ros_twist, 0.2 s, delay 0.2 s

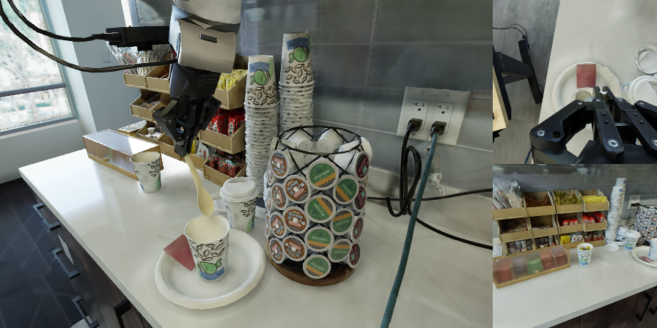R 444 -224 273, 9 35 -93, 96 -27 -1, 10. Camera 38 -473 453, 86 29 -42, 30 -95 -4

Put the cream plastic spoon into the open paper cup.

twist: {linear: {x: -0.002, y: -0.006, z: -0.119}, angular: {x: 0.00, y: 0.00, z: 0.00}}
gripper: {position: 0.000}
